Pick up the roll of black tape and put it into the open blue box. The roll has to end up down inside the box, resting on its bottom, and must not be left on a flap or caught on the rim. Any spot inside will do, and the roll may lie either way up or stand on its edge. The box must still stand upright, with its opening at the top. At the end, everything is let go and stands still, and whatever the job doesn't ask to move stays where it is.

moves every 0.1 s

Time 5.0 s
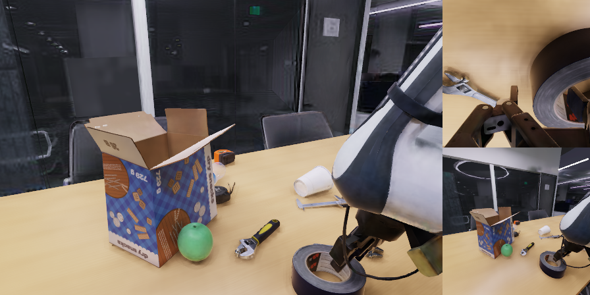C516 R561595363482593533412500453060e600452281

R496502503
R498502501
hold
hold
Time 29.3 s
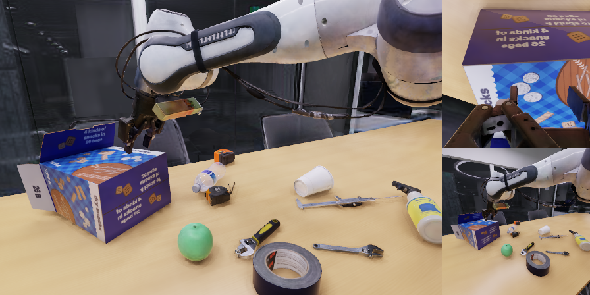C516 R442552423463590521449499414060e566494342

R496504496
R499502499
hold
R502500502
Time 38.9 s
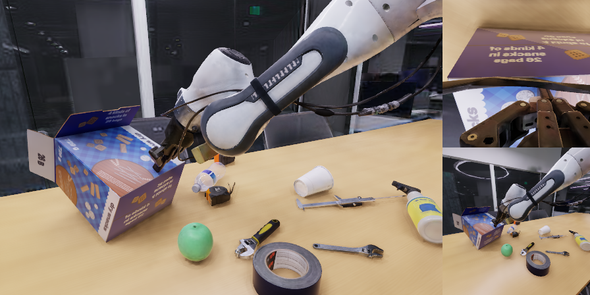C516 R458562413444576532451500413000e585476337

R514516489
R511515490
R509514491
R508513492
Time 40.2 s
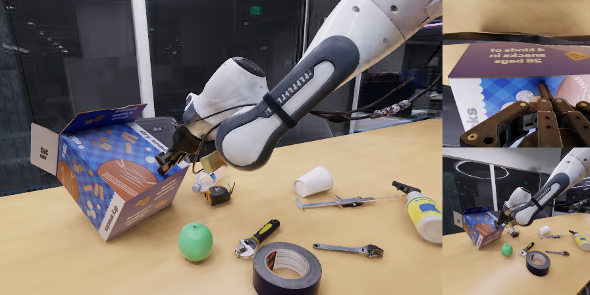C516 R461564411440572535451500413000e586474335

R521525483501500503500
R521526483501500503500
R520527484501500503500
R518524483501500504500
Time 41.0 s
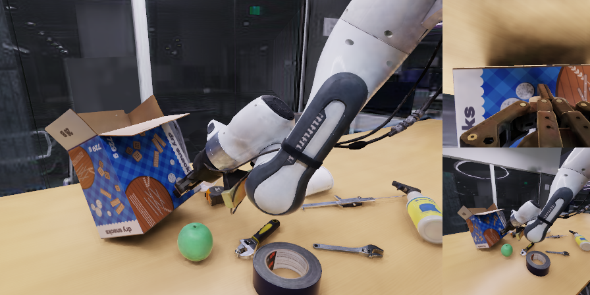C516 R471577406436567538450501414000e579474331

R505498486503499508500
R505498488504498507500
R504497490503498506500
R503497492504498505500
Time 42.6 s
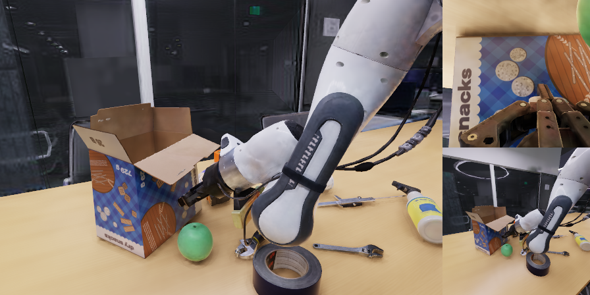C516 R474581403430559540450500413000e576476332

R501496497
R501497498
R501497499
R501498499
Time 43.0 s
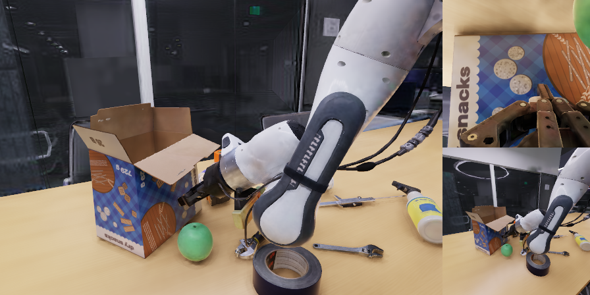C516 R474580402429558540450500413000e576476332

hold
hold
hold
hold
hold
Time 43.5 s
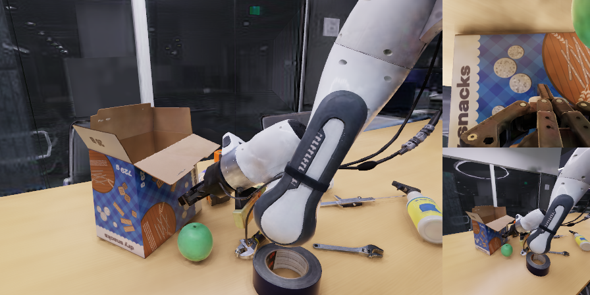C516 R474580402429558540450500413000e577475331

R509500496498501496540
R517499490497501493540
R530496484494502489540
R540492479492503486540
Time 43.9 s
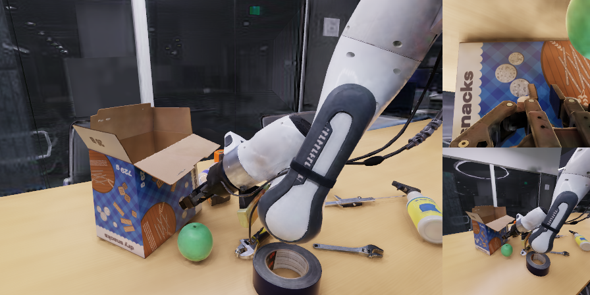C516 R478580399433563539450501413026e580472329

R542489477491503486538
R546484476490504484529
R542486479490504486520
R538486486492505487510
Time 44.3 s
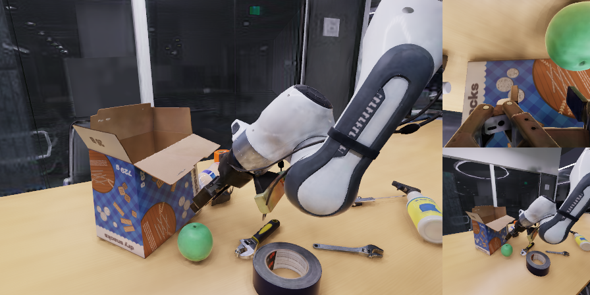C516 R488576392443575534449500414060e591464322

R534488492494505489500
R524491495496504492500
R521489496495504493500
R521484496495503491500
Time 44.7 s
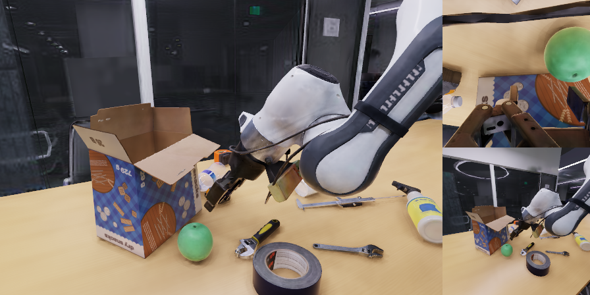C516 R497575389452582530446500416060e603460319

R523478498494504490500
R522474499494503491500
R525463501493503489500
R527452503492503489500e542498487
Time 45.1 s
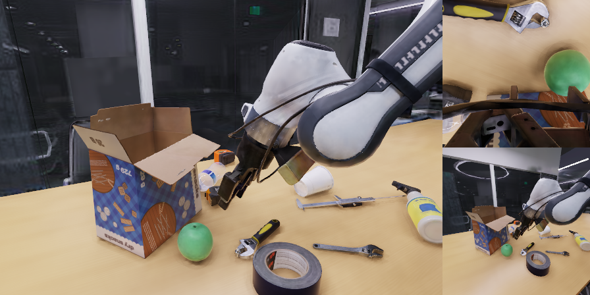C516 R506571385466591525444502417060e612458314

R523436511494503494500
R518422519497502500500
R509434521500502504500
R504431527501501505500
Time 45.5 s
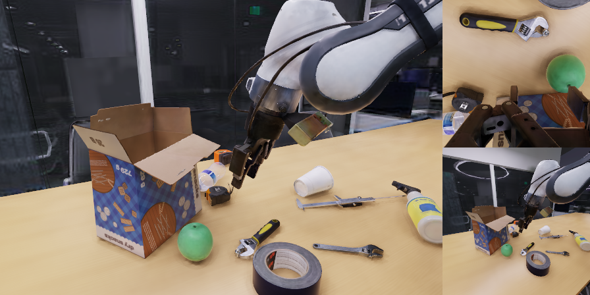C516 R512559385473594520443501418060e622458311

R501428532501501505500
R495421541502501504500
R493433537502502504500
R489433540503502504500
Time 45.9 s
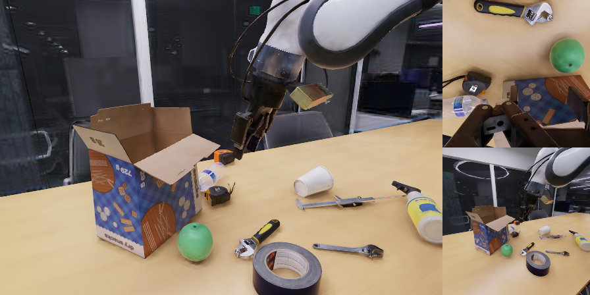C516 R512545391472594519443500418060e627460312

R482436544502502503500
R476432552502502503500
R481444547503502502500
R480449549504503501500
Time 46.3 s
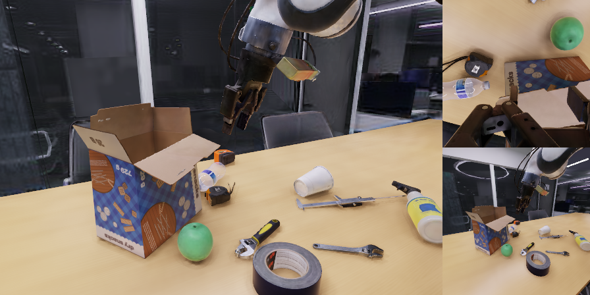C516 R506534398470594518444497417060e621460315

R479453549504503501500
R479455550504503501500
R477456552504504500500
R475457553504504500500
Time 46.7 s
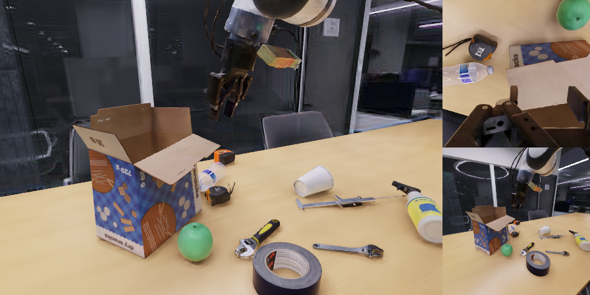C516 R499528407470594518444498417060e612460319

R476460550503503501500
R475466550503503501500
R474474552502503501500
R475483551500504502500
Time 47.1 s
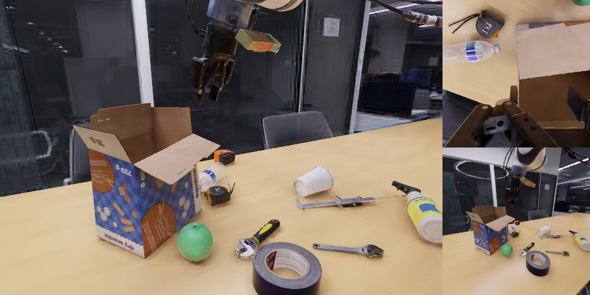C516 R490519416471593522445503416060e603464326

R473491551498505503500
R473497549498505503500
R475500546498505502500
R479502542498506502500
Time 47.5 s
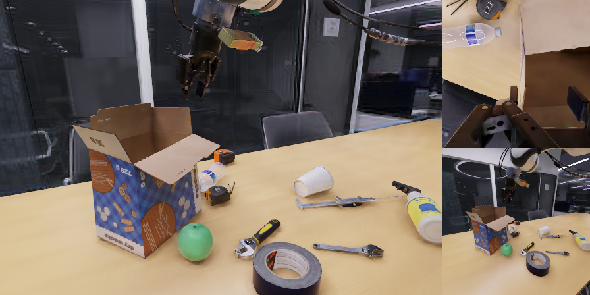C516 R481518424469593522447502416060e595472336

R483503537498506501500
R487503534498507501500
R491503531499507501500
R494504529499507501500
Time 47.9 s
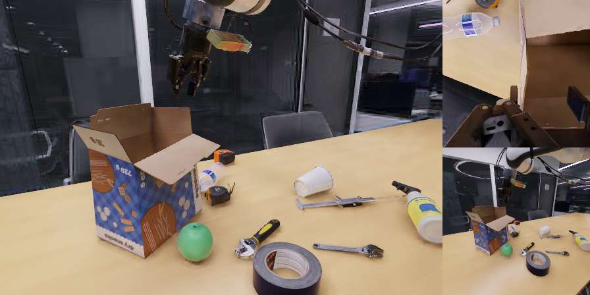C516 R475518428468593521446501416060e589478340

R497505527499506500500
R498506526499506500500
R498507526499506500500
R498508525500506499500
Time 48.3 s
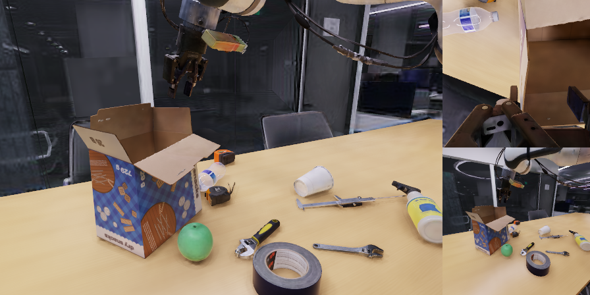C516 R472518430468593520446500416060e585481342

R501508524500506499500
R503508522500506499500
R506507520500505499500
R508507520500505499500
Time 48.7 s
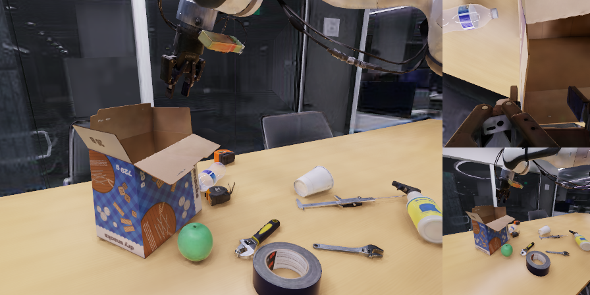C516 R471518431468592520446499416060e583483342

R508507519500505499500
R508508519500505499500
R506507516500505499500
R503504511500504500500
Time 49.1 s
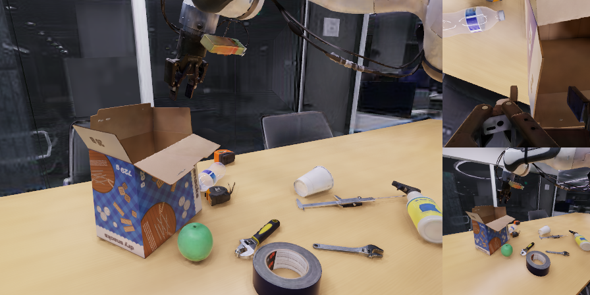C516 R473520435470593521444500417060e582485343

R500501506
R499498501
R500497499
R501498499
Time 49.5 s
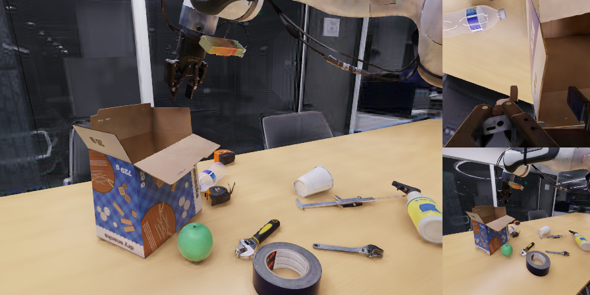C516 R472520436469593522442500419060e581486344

R502499499
R502500499
R502500499
R502500499
R502500499
R502500499
R502500499
R502500499
R502500499
R502500499
R502500499
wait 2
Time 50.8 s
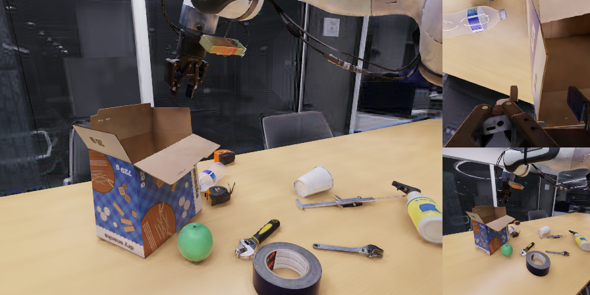C516 R473520436470593522442500419060e581485344

hold
hold
hold
hold
R497511500
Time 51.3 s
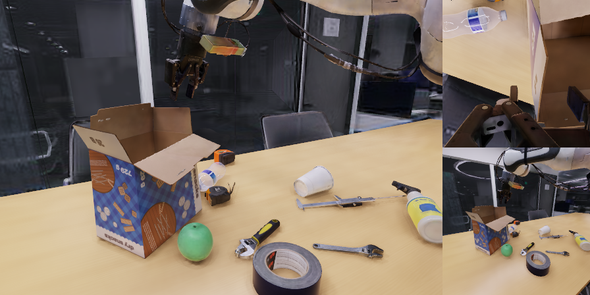C516 R473520436470593522442500419060e582485344

R495519500500498500500
R493525500
R492519502
R491517504501499503500
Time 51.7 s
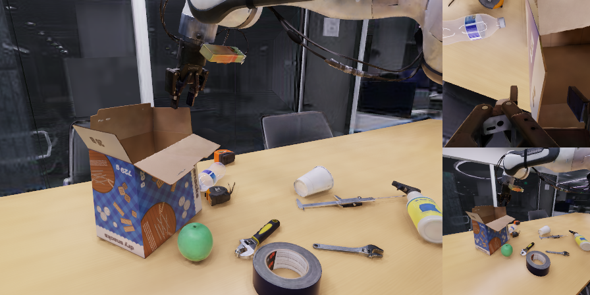C516 R473526434472594520443501418060e582485344

R490515506501499503500
R490515507501499503500
R490514507501499503500
R489513507501499504500
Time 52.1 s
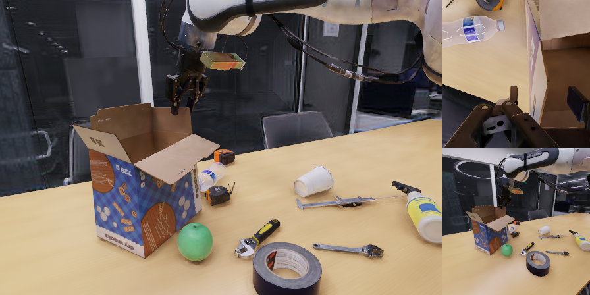C516 R473530434472594520444501417060e583486345

R489511507502499504500
R490511507502499504500
R490510506502500503500
R490507505501500503500
